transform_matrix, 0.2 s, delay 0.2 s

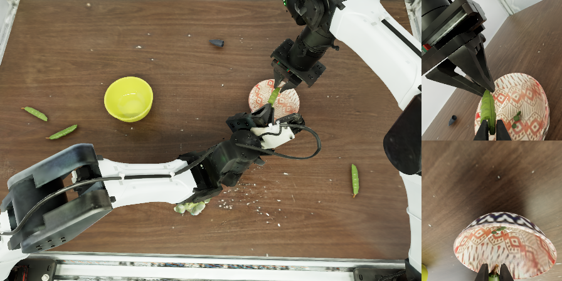R 409 -161 89, -11 25 -96, -63 -77 -13, 9. L 346 -128 93, 84 -50 -22, -51 -55 -66, 6. Camera 31 -19 726, 36 2 -93, 3 -100 -1
right matrix: 0.771 -0.628 -0.107 0.409 -0.591 -0.768 0.246 -0.161 -0.237 -0.127 -0.963 0.089; gripper: 0.009
left matrix: -0.209 -0.508 0.836 0.346 -0.669 -0.549 -0.501 -0.128 0.713 -0.664 -0.225 0.093; gripper: 0.006

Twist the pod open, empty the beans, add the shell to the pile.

right matrix: 0.773 -0.625 -0.107 0.409 -0.588 -0.770 0.248 -0.160 -0.237 -0.129 -0.963 0.091; gripper: 0.006
left matrix: 0.299 -0.467 0.832 0.344 0.075 -0.858 -0.508 -0.131 0.951 0.214 -0.222 0.089; gripper: 0.002
